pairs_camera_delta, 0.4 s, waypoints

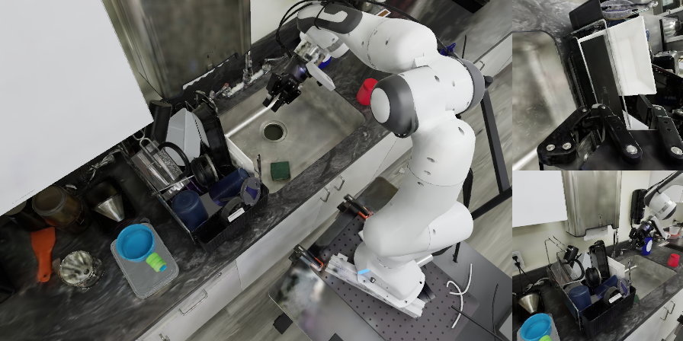R 47 -207 1181, -59 77 25, -61 -22 -76, 42. Camera 1367, 0 -45 -89

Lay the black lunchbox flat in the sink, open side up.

position x=-119 y=-22 z=-42 rotation rx=-17.3 ry=-2.3 rz=+17.1 grip=+1
